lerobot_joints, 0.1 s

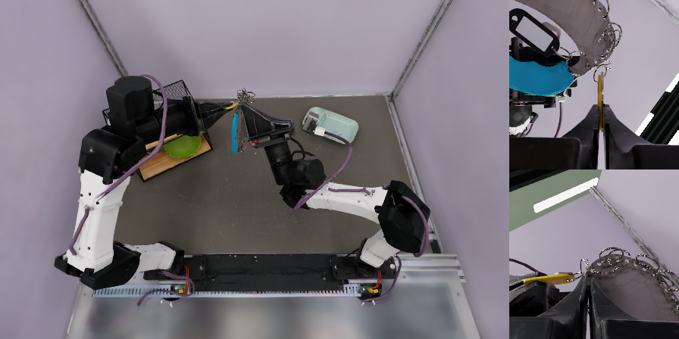R joints 60 90 60 81 23 33, 268 47 476, 64 30 70, 77 -20 -61, 2. L joints -25 73 113 -60 23 -113, 240 94 510, 62 -71 -33, 58 13 81, 4. Camera -165 16 960, 49 3 -87, 0 -100 -3
{"right_j1.pos": 59.7, "right_j2.pos": 90.4, "right_j3.pos": 60.0, "right_j4.pos": 81.4, "right_j5.pos": 23.0, "right_j6.pos": 32.8, "right_grip.pos": 2, "left_j1.pos": -25.0, "left_j2.pos": 73.0, "left_j3.pos": 113.0, "left_j4.pos": -60.4, "left_j5.pos": 22.6, "left_j6.pos": -112.6, "left_grip.pos": 4}

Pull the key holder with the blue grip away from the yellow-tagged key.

{"right_j1.pos": 59.9, "right_j2.pos": 91.7, "right_j3.pos": 60.0, "right_j4.pos": 82.5, "right_j5.pos": 23.3, "right_j6.pos": 33.0, "right_grip.pos": 0, "left_j1.pos": -24.1, "left_j2.pos": 74.1, "left_j3.pos": 114.7, "left_j4.pos": -62.2, "left_j5.pos": 23.2, "left_j6.pos": -112.7, "left_grip.pos": 0}
